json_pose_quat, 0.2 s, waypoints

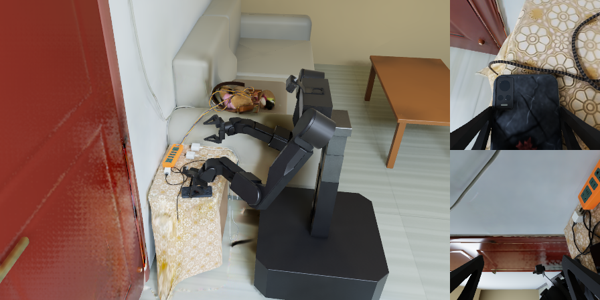R 490 -164 193, 88 47 0, 0 0 -100, 91. L 519 89 14, 57 11 -81, 19 -98 0, 74. Camera 162 1500 1239, 11 -82 -56, -99 -14 0
{"right": {"position": [0.490, -0.164, 0.193], "rotation": [0.607, -0.606, 0.365, -0.362], "gripper": 0.091}, "left": {"position": [0.519, 0.089, 0.014], "rotation": [0.027, -0.948, -0.090, -0.303], "gripper": 0.074}}

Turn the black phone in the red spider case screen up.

{"left": {"position": [0.520, 0.087, 0.030], "rotation": [0.011, -0.949, -0.096, -0.301], "gripper": 0.060}}
